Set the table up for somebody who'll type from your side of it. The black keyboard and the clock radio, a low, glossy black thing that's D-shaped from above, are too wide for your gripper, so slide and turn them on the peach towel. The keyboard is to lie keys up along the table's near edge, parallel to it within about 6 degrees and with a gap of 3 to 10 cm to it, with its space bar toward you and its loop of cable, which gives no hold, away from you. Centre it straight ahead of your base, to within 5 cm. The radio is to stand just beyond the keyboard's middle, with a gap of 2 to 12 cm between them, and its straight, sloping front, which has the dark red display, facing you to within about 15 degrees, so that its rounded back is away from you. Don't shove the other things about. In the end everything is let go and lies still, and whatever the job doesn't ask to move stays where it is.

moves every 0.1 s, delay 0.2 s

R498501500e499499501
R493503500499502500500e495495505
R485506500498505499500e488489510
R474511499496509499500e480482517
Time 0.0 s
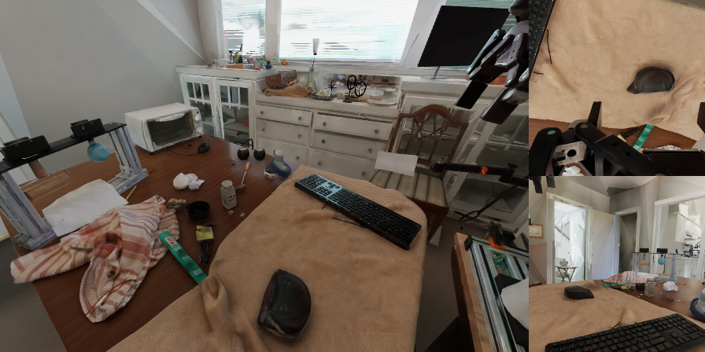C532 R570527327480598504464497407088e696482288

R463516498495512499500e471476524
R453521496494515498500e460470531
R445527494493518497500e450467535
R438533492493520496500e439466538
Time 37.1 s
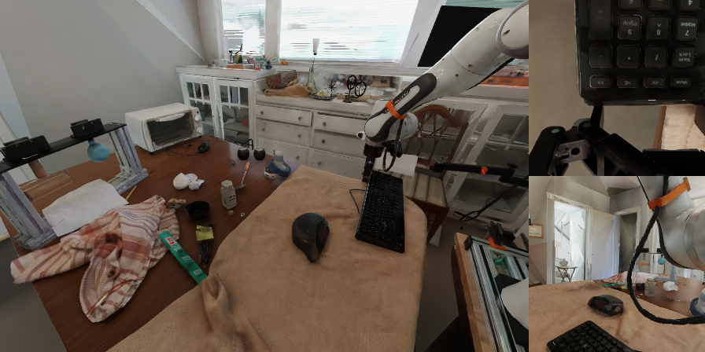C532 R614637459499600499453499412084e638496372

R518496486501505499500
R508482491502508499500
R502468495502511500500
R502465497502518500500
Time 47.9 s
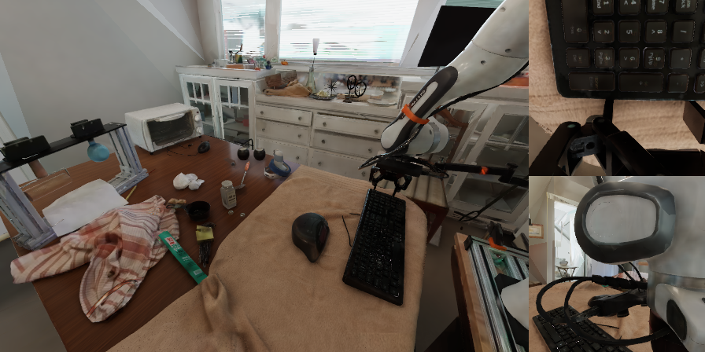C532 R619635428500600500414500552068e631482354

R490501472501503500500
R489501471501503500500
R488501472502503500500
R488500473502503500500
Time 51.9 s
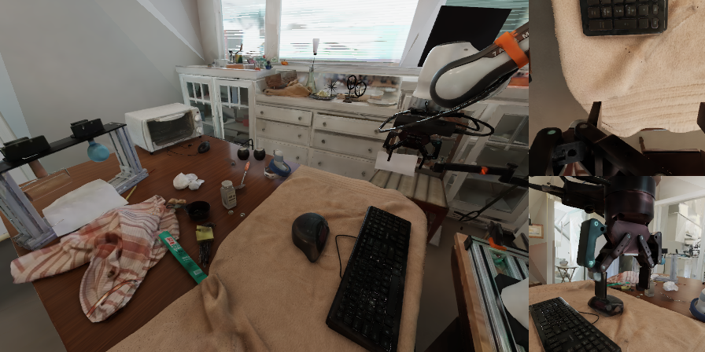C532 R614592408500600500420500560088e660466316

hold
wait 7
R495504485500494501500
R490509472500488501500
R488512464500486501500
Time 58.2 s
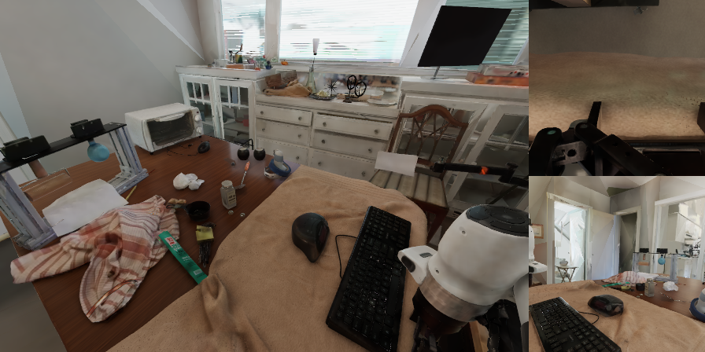C532 R576639301500600499446499416088e618474293

R501502505
R501502503
R502502502
R502502502
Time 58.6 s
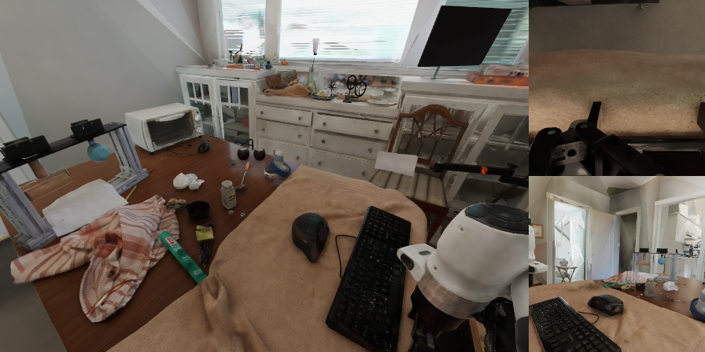C532 R575639302500600500445499416088e617474294

R502502502
R502501502
R502501502
R502501502
R502501502
R502501502
R502501502
R501498502
R500494502
R497495504
R496496502
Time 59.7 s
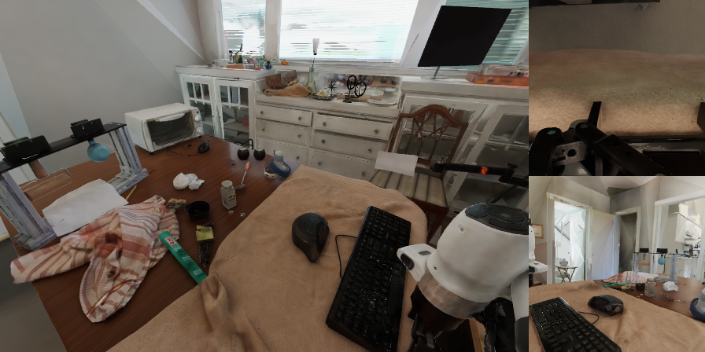C532 R575639303499600500445500416088e617474293

R496497499499502499500
R494497496498503499500
R493497495498503499500
R491496496498503500500
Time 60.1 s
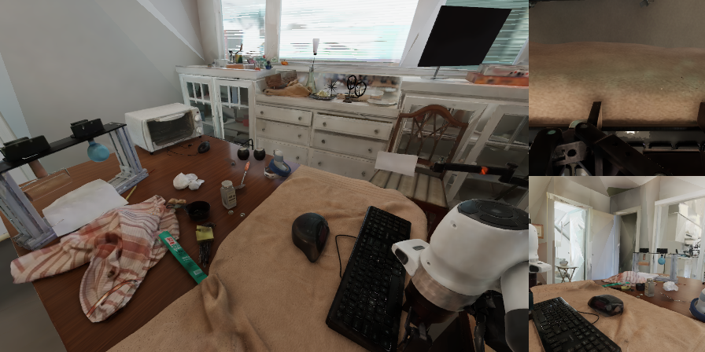C532 R574639306500600502445501416088e617474294

R489496498499503500500
R490496497499503500500
R491496497499503500500
R492496497
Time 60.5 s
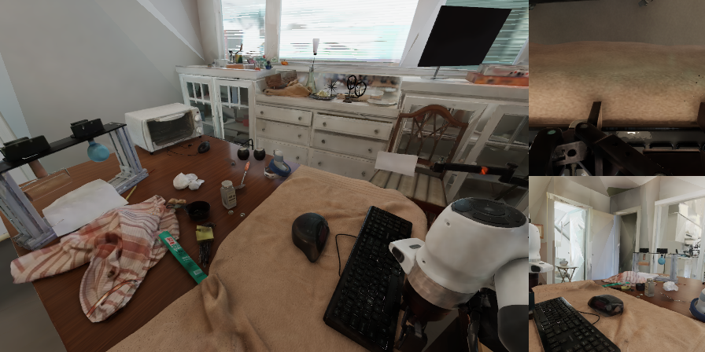C532 R573639307500600501444501417088e616474294

R494496496
R495496495
R496496494
R497496494
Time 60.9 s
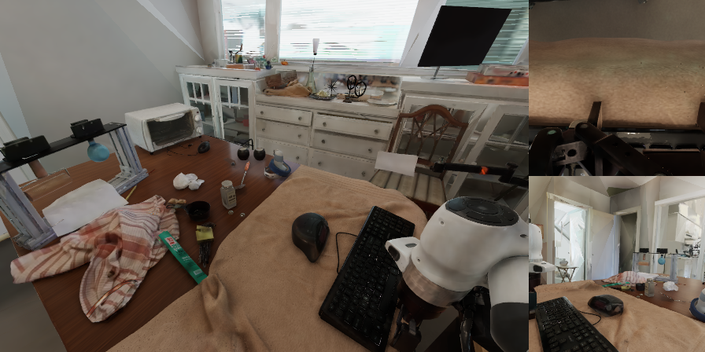C532 R571639308500600501443501418088e616475293

R497496494
R497496494
R497496494
R498496494
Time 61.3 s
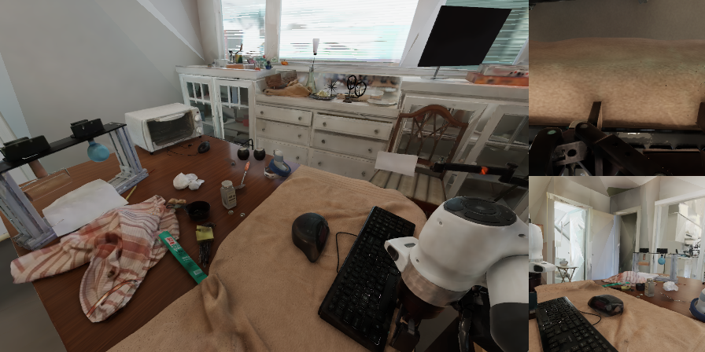C532 R571639308500600502442502418088e616475293

R499497495
R501497496
R502498498
R503499499
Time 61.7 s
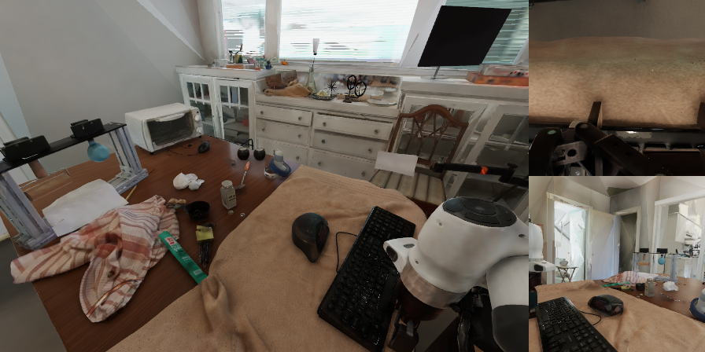C532 R570639307500600501442501419088e616475293

R504500500
R504500501
R504500501
R503500501
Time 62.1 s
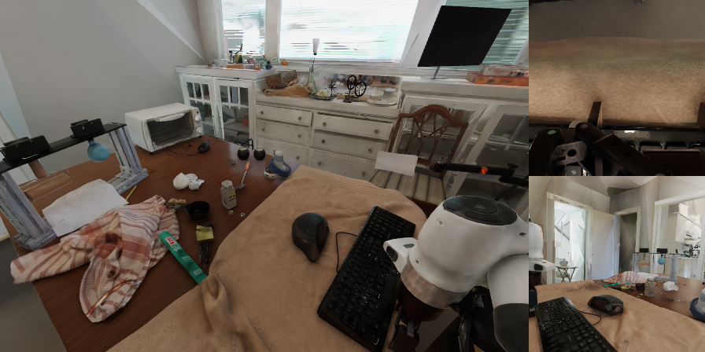C532 R569638306500600500442500419088e617474294

R502500501
hold
hold
hold
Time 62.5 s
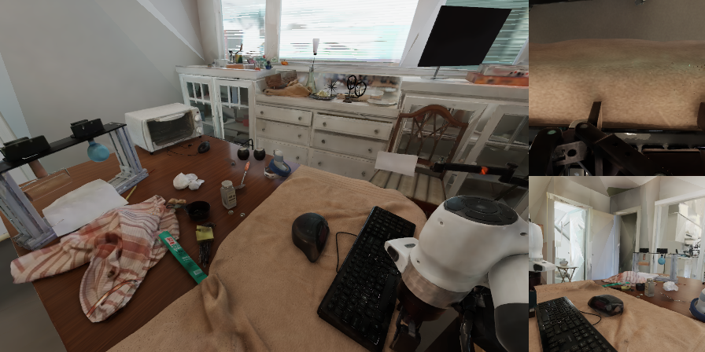C532 R570639306500600500442500419088e617474294

hold
R507497499499500499500
R514493497498500497500
R524490506496500495500
R531488516495500493500
R526490514495500495500
R526492518495500496500
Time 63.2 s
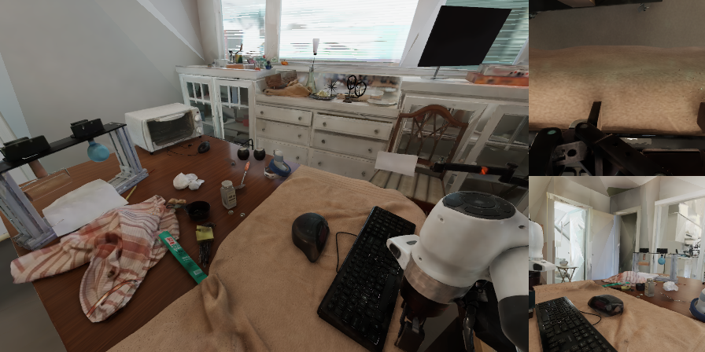C532 R574638308504600499442501419088e619473296

R527494521495500496500
R528496526496499495500
R528497532496499496500
R528497534496500496500
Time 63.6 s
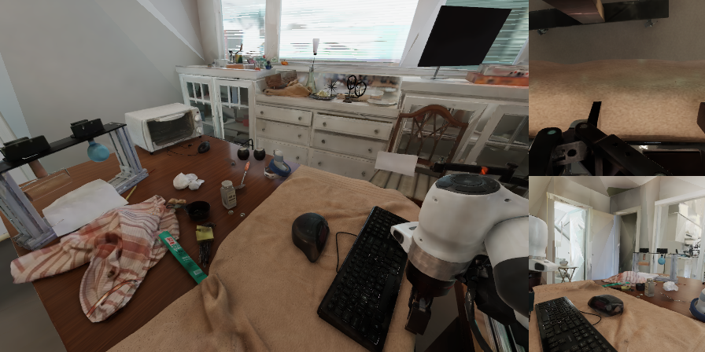C532 R583636314509599495441501419088e624470304

R527497534496500497500
R526498536497499499500
R525498537
R523499535
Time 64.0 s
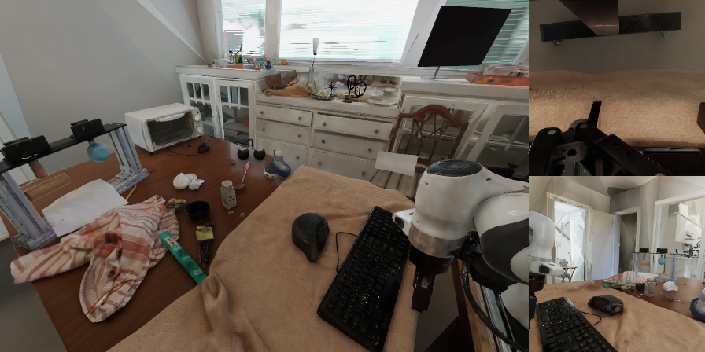C532 R593636325514599492441502419088e628468312

R522501537
R523502539
R521503536e494502502
R519505535
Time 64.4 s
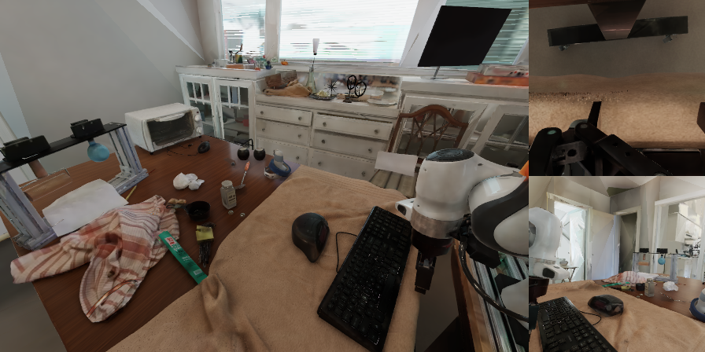C532 R599635334515598489441500419088e632468318

R517507535503499500500
R514507531504499499500
R509507529505498499500
R502506527505498499500
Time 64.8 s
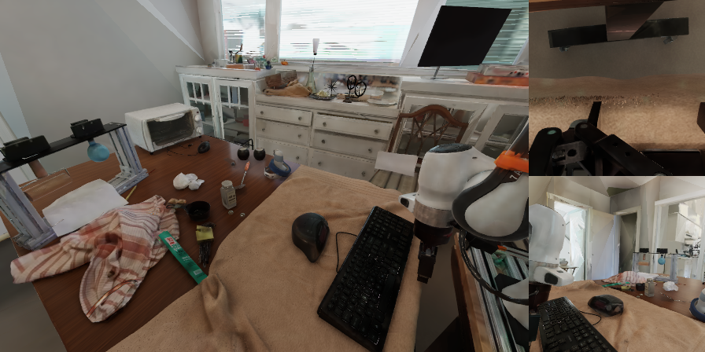C532 R606637341513598486440496420088e631468320

R495504525504498499500
R491503524504498499500
R488502522504498499500
R488501520503498499500
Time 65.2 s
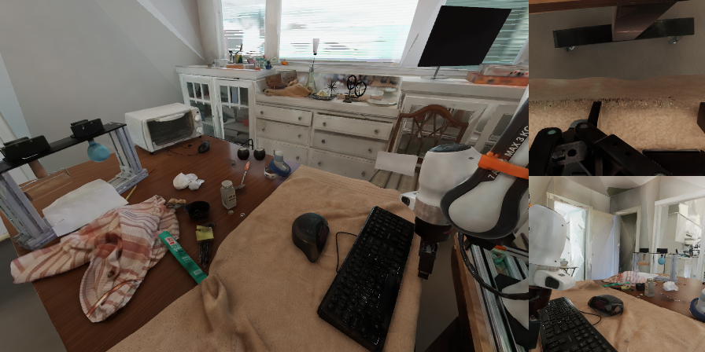C532 R608638344513598487441497420088e628469320

R490501517503499499500
R490502517
R490502516
R491502515
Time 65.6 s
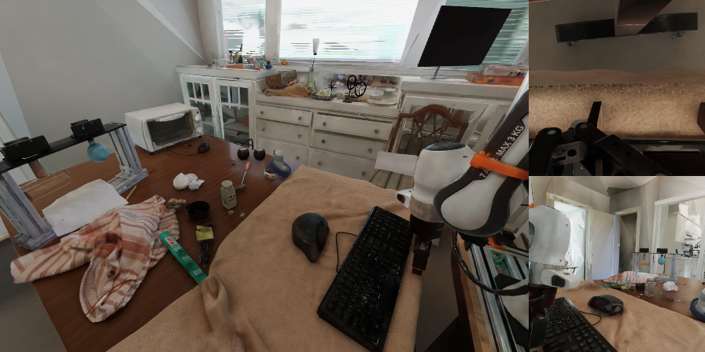C532 R606637347513598488441498419088e626470319

R491502515
R491502515
R493502514
R494502513
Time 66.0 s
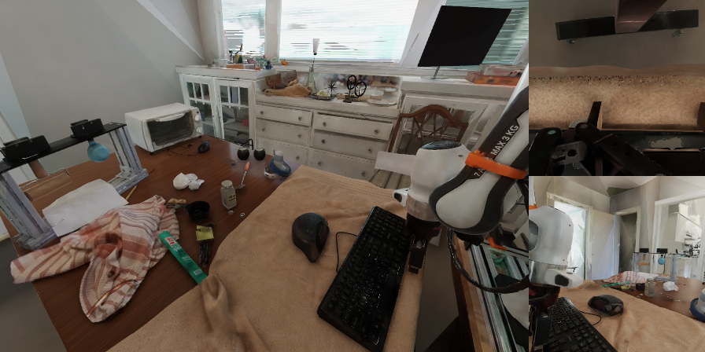C532 R604637348513599488441498419088e625470319

R496502512e483505492
R495502512
R495502512
R495502512502498498500
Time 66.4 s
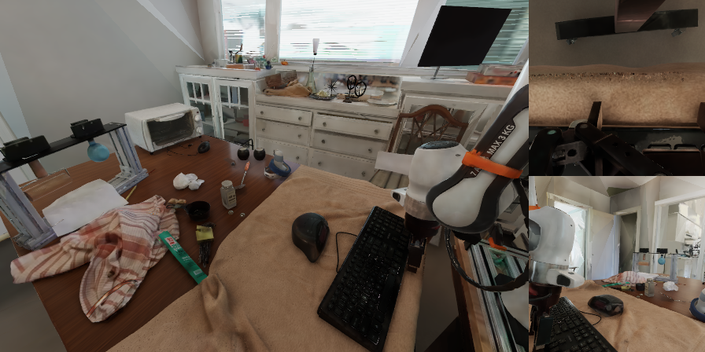C532 R604637349513598488440498420088e624470319

R495502511502498498500
R496501510
R496500508
R496500507
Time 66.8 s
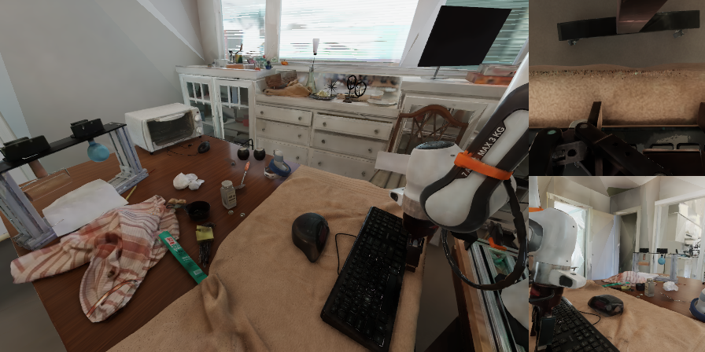C532 R604638350514598488441499419088e622471317

R496499506
R496499506
R496499506
R496499506
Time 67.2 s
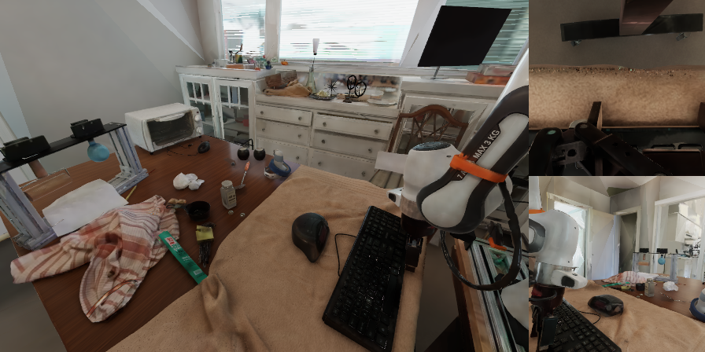C532 R604638350516598489443500418088e620471316

R496499506
R496499505
R496499505
R496499505
R496499505
R494498507502502502500
R491498508502502502500
R490498509502503502500
R489498510502503502500
R489498510502503502500
R489497510502503502500
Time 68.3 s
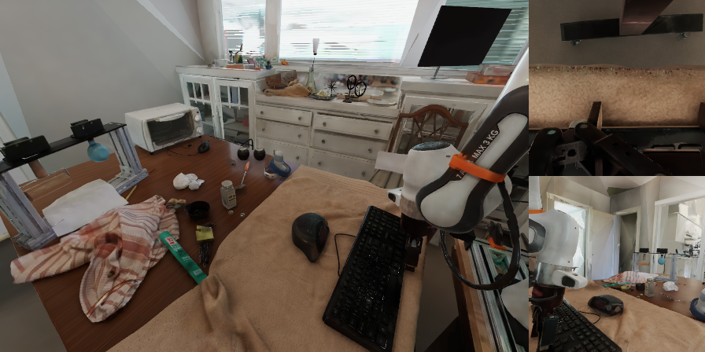C532 R604638350516598488443500418088e620471316

R489497510502503502500
R489497510502503502500
R489497510502503502500
R489497510503503502500
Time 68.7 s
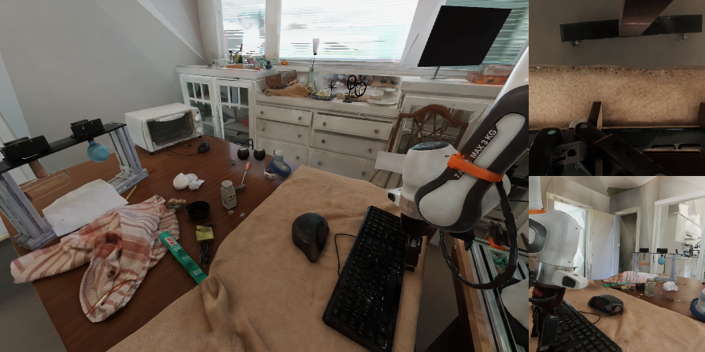C532 R603638350516598488443499418088e620472316

R489498510503503502500
R489498510503503502500
R489498509503503502500
R490498509503503502500
R491498508502503502500
R494498505502503501500
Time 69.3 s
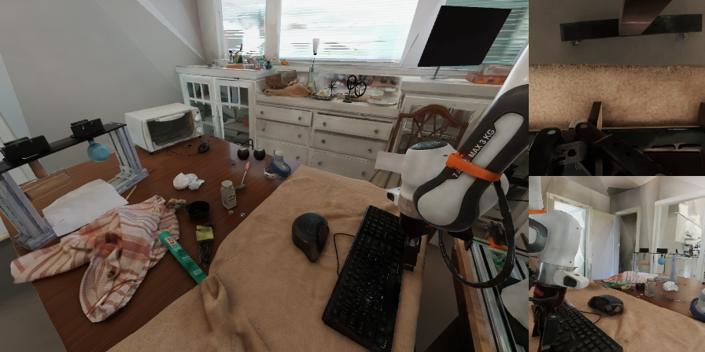C532 R603638351516598488443499418088e619472316

hold
R501499498
R501500498
R501500498
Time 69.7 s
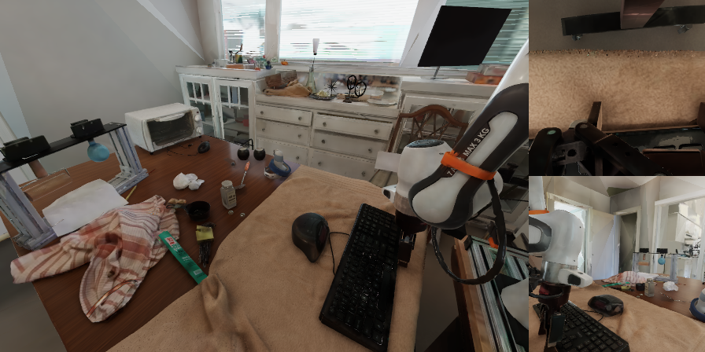C532 R600638353515598490441500419088e619472316

R501500498
R501499498
R501499498
R501499498
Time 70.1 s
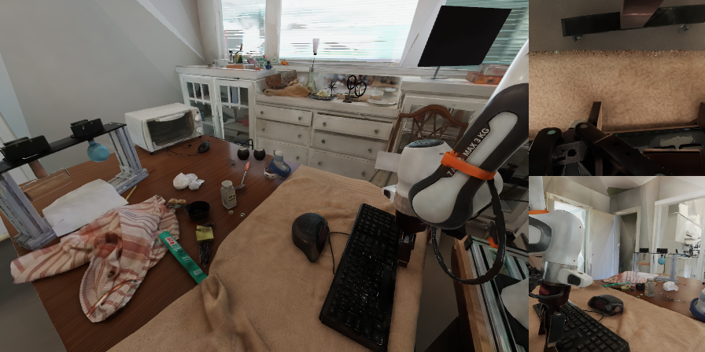C532 R600638353515598490441501420088e619472316

R501499498
R501499498
R502476497500500502500
R504452496501500502500
R505431492501500504500e711496564
R509413483499501506500e745512553
R513420480498501506500e730517545
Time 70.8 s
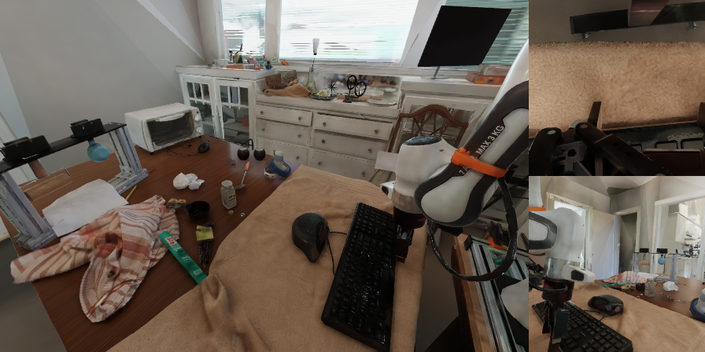C532 R599635356517598493441505419088e625471318

R514428488501501508500e707523533
R506427508504502510500e681531519
R491427519505503512500e645534507
R478445523503502511500
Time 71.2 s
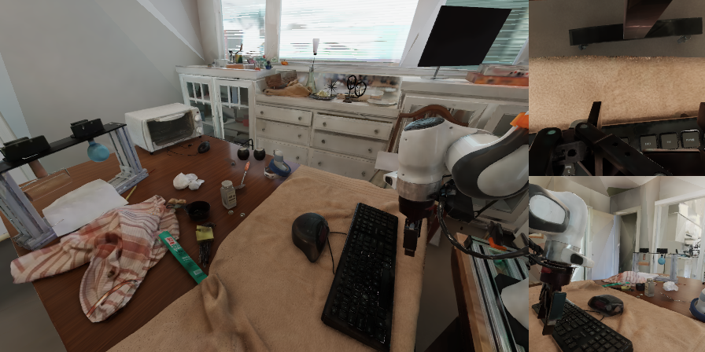C532 R601623354520598490441503419088e654468328

R477467525501499506500
R481489528501497501500
R491502519500496496500
R489507521500495495500
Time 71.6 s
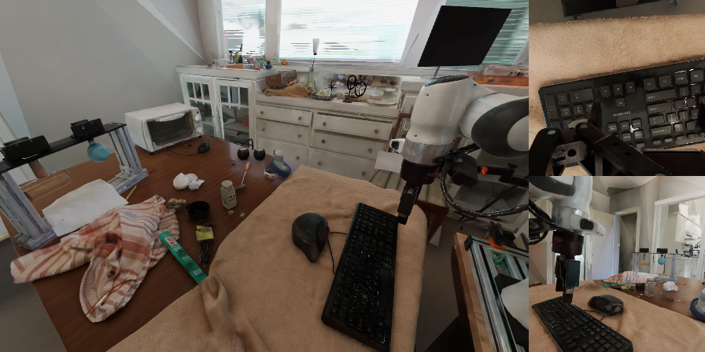C532 R593606364504600494436498423088e681474330

R485509524500494496500
R481509530499494497500
R487509524499495496500
R487508526500495496500
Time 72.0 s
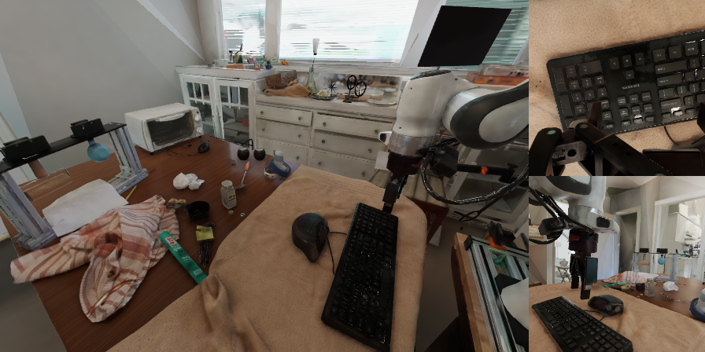C532 R588605373503600495435498424088e674472334

R485508528500495497500
R482508532500495497500
R487507525500495497500
R489509523501494496500
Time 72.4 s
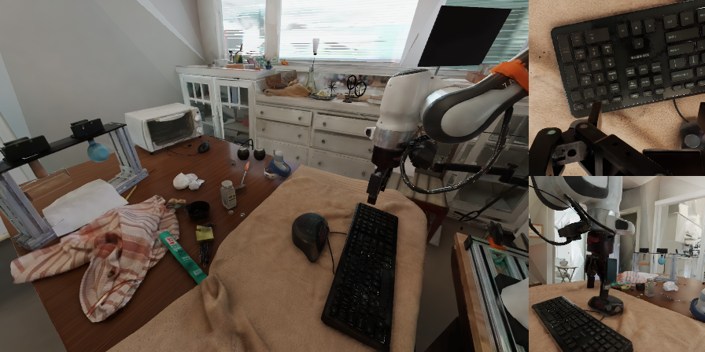C532 R581606382502600495435498424088e662470335

R493508516501494496500
R492509517501495496500
R494507515501495497500
R489509519500495498500
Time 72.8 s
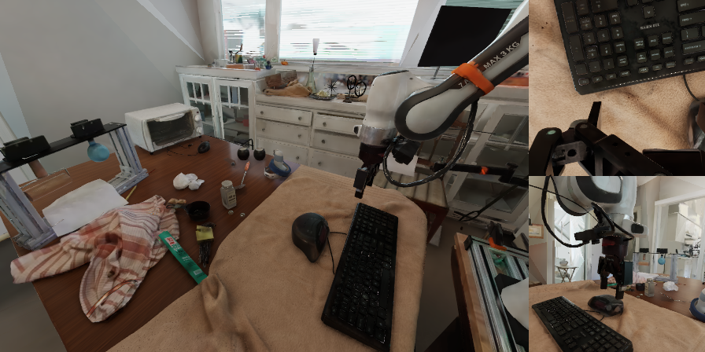C532 R576607391502600496435499424088e649469336

R493509512498495499500
R496526504497496499500
R499543496496497499500
R499555492496497500500
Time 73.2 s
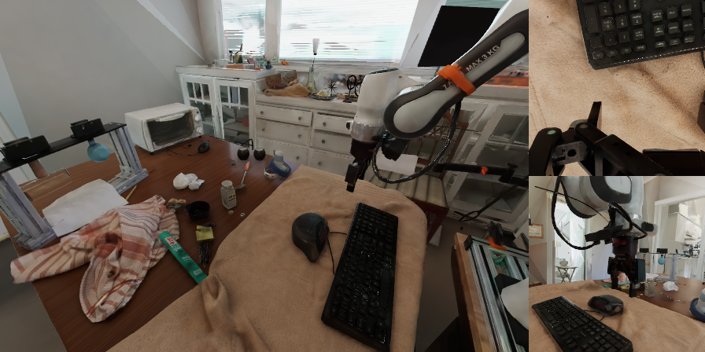C532 R573606399503600502436503423088e646471339

R498549489495497500500
R498551488495497501500
R498552490496497501500
R498549491497497500500
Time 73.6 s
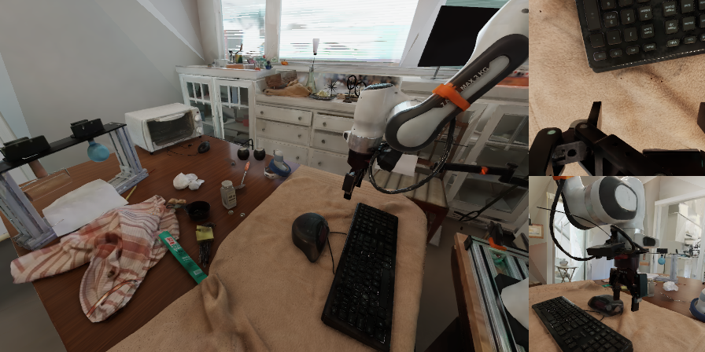C532 R573616400502600501435502424088e647476350

R498549490498496500500
R498545490498496500500
R499540490499496500500
R501531489499496499500
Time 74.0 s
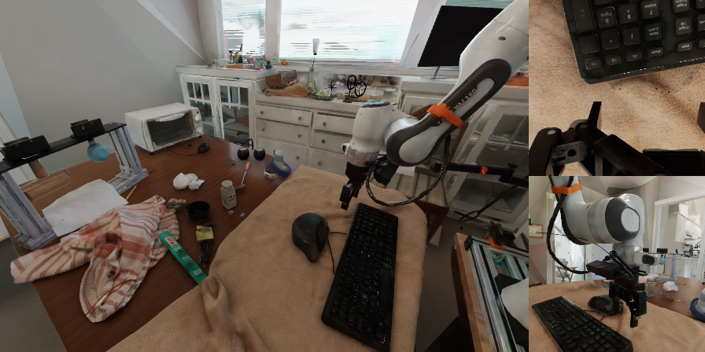C532 R572628400500600501435501424088e648482359

R502524488499496498500
R506516486499496498500
R509511486499496498500
R510510486499496498500
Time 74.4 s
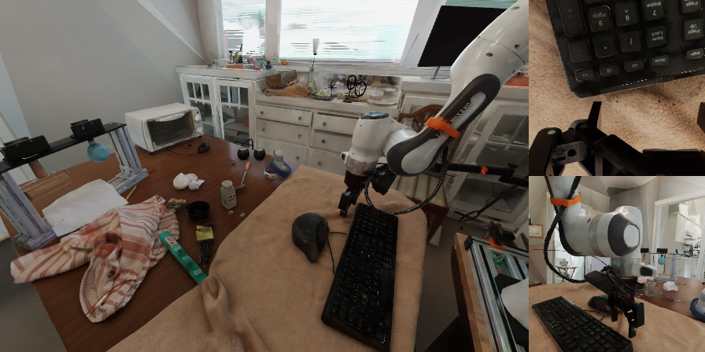C532 R572634399498600501435499424088e647486364

R513509485499496498500
R515509483499496497500
R518508483499496497500
R516507484500496497500
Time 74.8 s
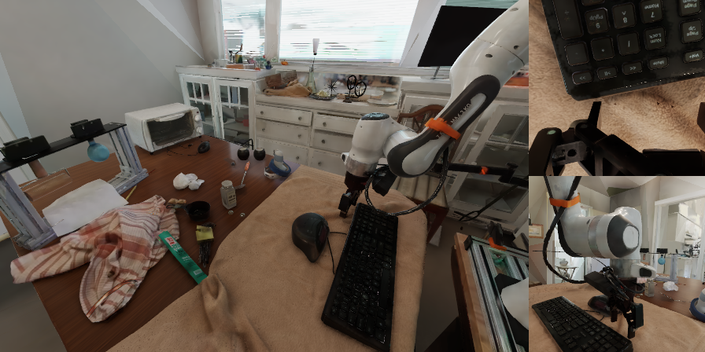C532 R572634398498600500435499424088e647486364

R517506484500496497500
R519506482500496497500
R519506483500496497500
R518506483500496497500
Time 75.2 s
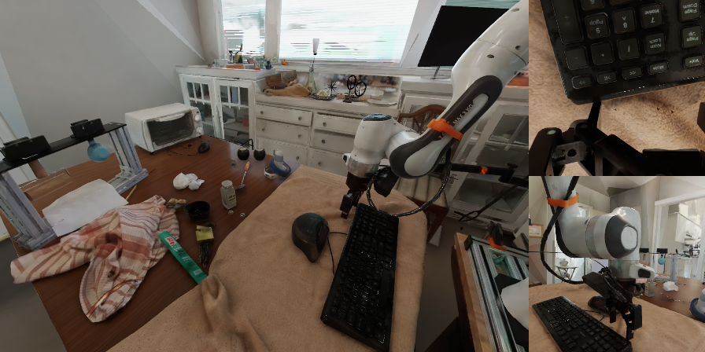C532 R573635398497600500435498424088e648486364

R516506485499496497500
R514506485499496496500
R513507486499496496500
R513506486499495496500
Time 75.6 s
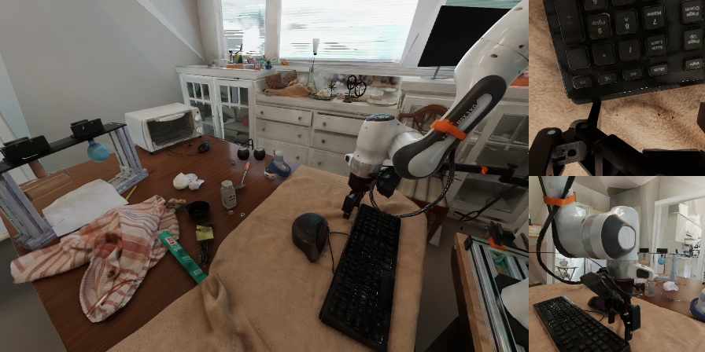C532 R575635397497600501435498424088e648485363

R512506486499496497500
R511506488499497497500
R508506490499498498500
R506505492
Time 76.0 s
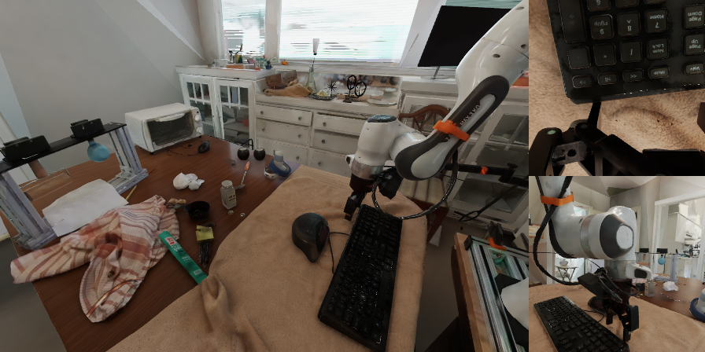C532 R576635396498600501437500423088e648485363

R504505494
R503505495
R502505496
R502504496
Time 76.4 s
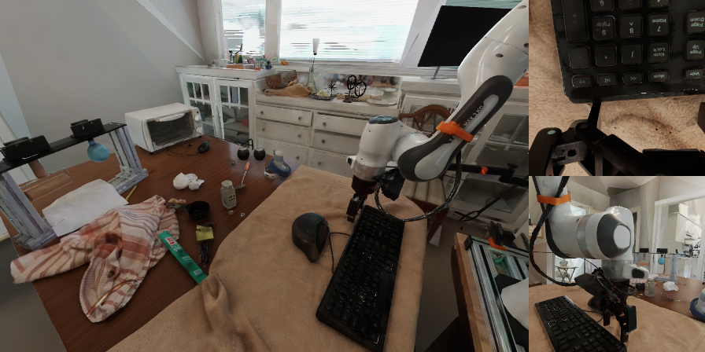C532 R577635394499600502438501422088e648484362

R502504496
R502504496
R502504496
R502504496
R502504496
R502504496
R502504496
R502504496
R498495500
R493485503
R493463510
R490441518
R496425530
R503417539
R505438533503498499500
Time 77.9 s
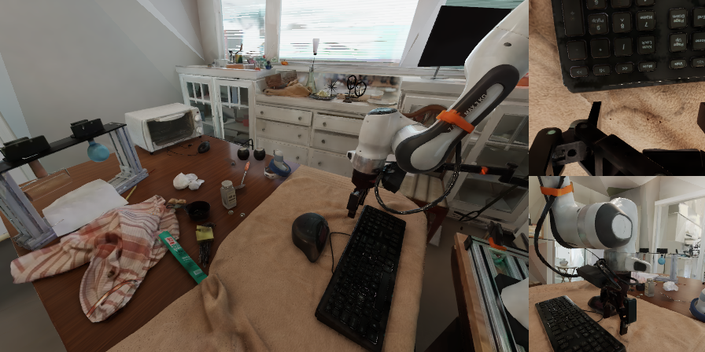C532 R576627394499600497437498423088e651481358

R508440534503498499500
R509438534
R512430542
R516426549
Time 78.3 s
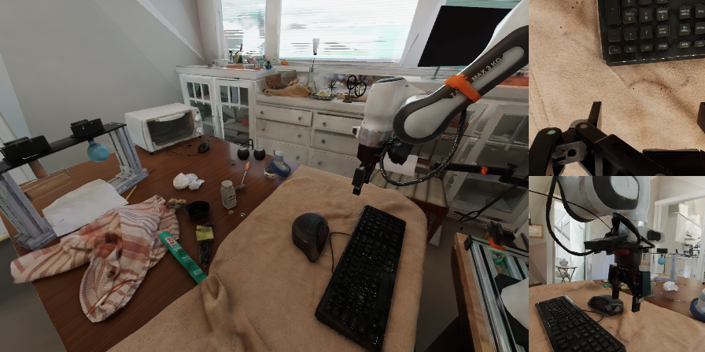C532 R580610402501600499436499423088e654473345

R509445539
R499463525501498503500
R491477512500498503500
R486484505499498503500
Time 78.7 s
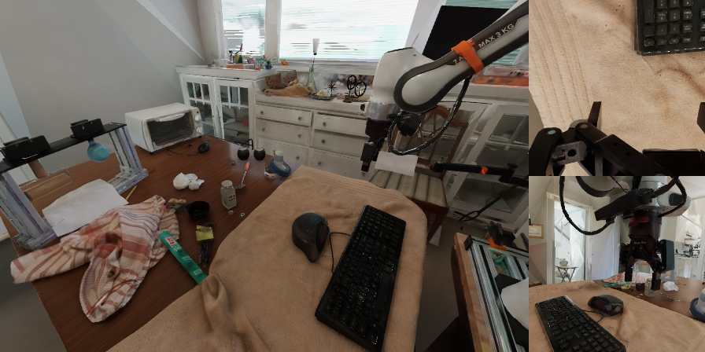C532 R588595413503600500436502423088e656470336

R485485505499498504500
R485485506500498504500
R488486506500498503500
R492490504
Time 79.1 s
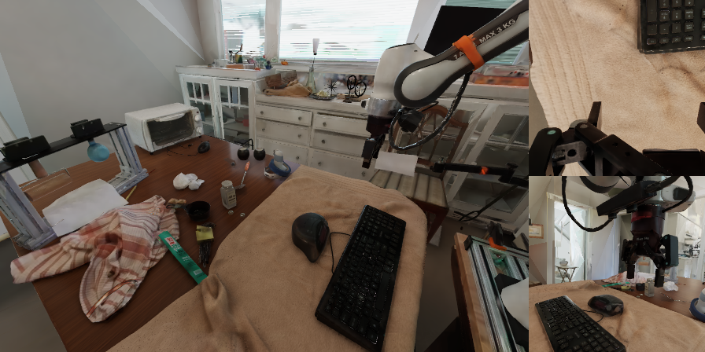C532 R587593414502600500437501423088e656470336

R496495502
hold
hold
hold
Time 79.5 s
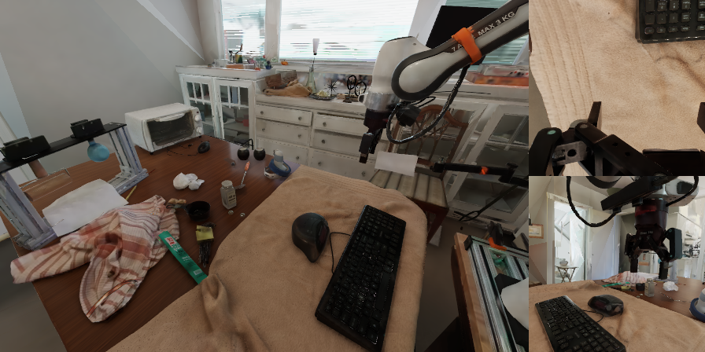C532 R585589415500600500438500422088e656470336

hold
hold
hold
hold
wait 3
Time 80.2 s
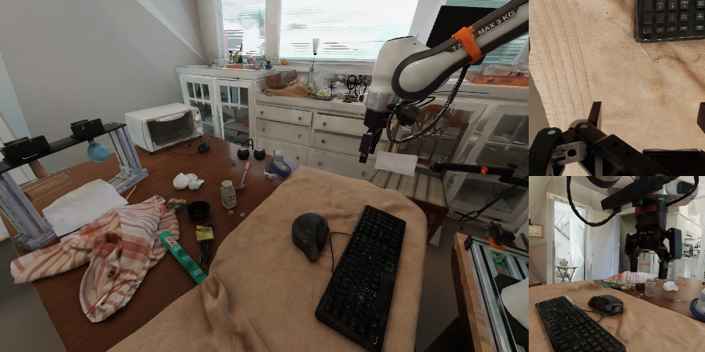C532 R585589415500600500438500422088e656470336

hold
hold
hold
hold
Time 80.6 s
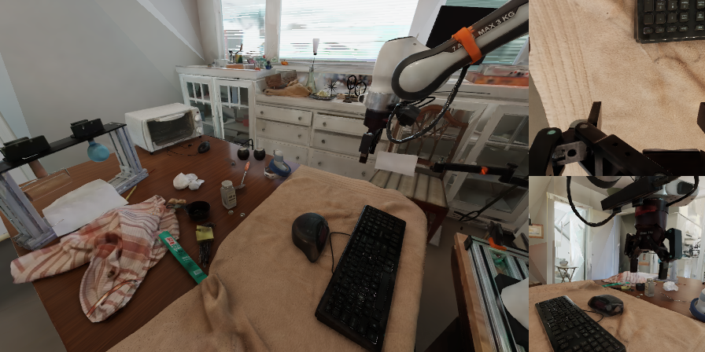C532 R585590415500600500438500422088e656470336

hold
hold
hold
hold
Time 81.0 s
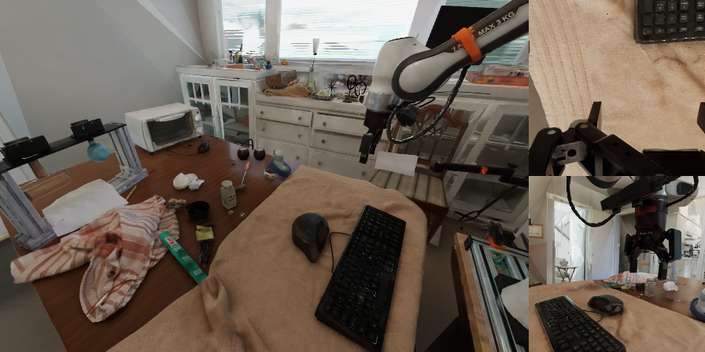C532 R585590415500600500438500422088e656470336

hold
hold
hold
hold
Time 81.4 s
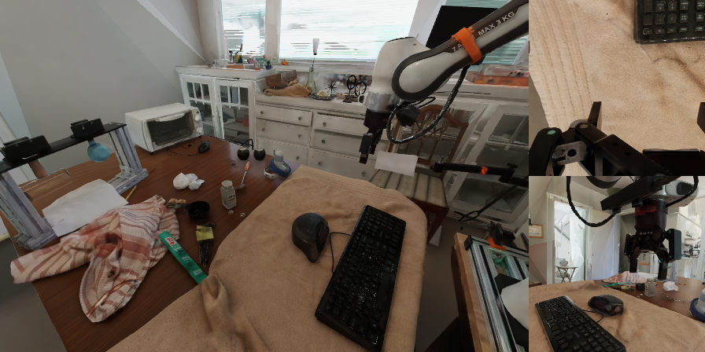C532 R585590415500600500438500422088e656470336

done
